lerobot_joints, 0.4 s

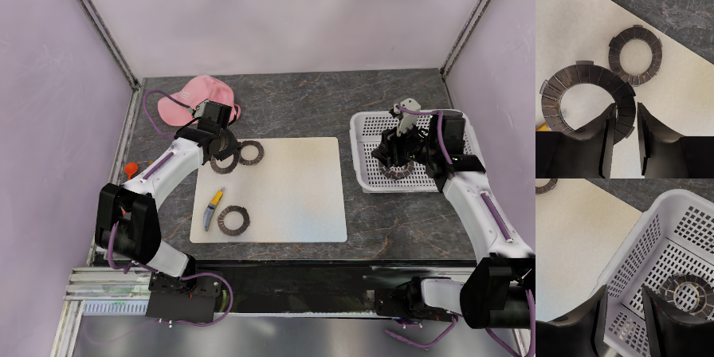R joints 4 77 58 -21 -31 -17, 352 -190 192, 61 59 -53, 65 -76 -9, 35. L joints -15 88 63 -30 -12 -48, 368 215 123, 59 4 -80, 49 -81 32, 20. Camera -133 5 945, 44 10 -89, 11 -99 -6
{"right_j1.pos": 4.2, "right_j2.pos": 76.6, "right_j3.pos": 58.0, "right_j4.pos": -20.7, "right_j5.pos": -31.4, "right_j6.pos": -16.8, "right_grip.pos": 42, "left_j1.pos": -15.1, "left_j2.pos": 87.7, "left_j3.pos": 62.6, "left_j4.pos": -29.8, "left_j5.pos": -11.5, "left_j6.pos": -47.7, "left_grip.pos": 24}

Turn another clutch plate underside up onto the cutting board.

{"right_j1.pos": -0.5, "right_j2.pos": 84.2, "right_j3.pos": 70.6, "right_j4.pos": -39.1, "right_j5.pos": -25.6, "right_j6.pos": -52.4, "right_grip.pos": 42, "left_j1.pos": -13.6, "left_j2.pos": 104.1, "left_j3.pos": 71.4, "left_j4.pos": -33.0, "left_j5.pos": -21.9, "left_j6.pos": -41.6, "left_grip.pos": 0}
